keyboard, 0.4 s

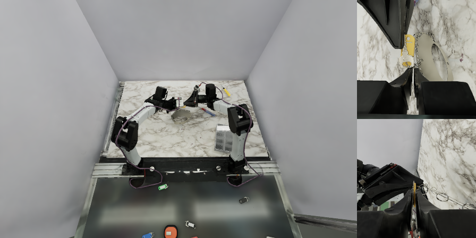R 46 792 579, -97 19 14, 21 97 12, 3. L -4 808 549, 79 56 24, 8 30 -95, 2. Camera 952, 0 87 50, 100 0 0

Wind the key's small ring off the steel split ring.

R> d2 r1 s3 x3 L> d1 r2 s1 i4 j4 x2
